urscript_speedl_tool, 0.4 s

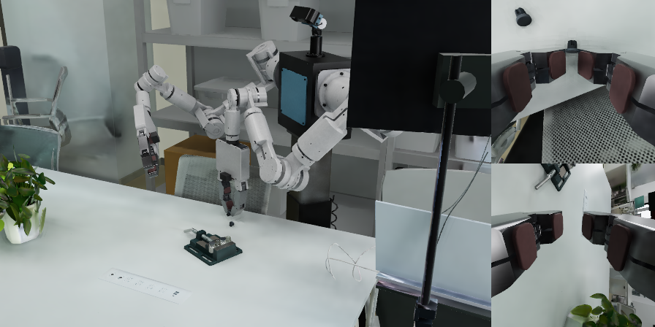R -345 692 1816, 20 51 -84, -23 -81 -54, 38. L -50 869 1835, 0 100 0, -59 0 81, 20. Camera 885, 0 34 94, 100 0 0

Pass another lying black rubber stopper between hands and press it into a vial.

speedl(in_tool([0.000, 0.000, 0.000, 0.00, 0.00, 0.00]), a=5) # right
rq_move(159) # right
speedl(in_tool([0.014, -0.008, -0.050, 0.01, 0.00, 0.20]), a=5) # left
rq_move(205) # left
